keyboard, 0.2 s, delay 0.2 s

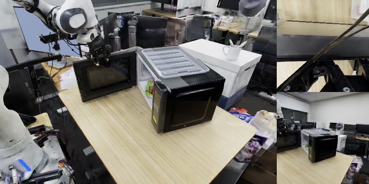R -186 406 812, 16 98 12, 83 -20 53, 34. Camera 624, 0 58 81, 100 0 0

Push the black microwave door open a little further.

> a4 w7 e2 x1
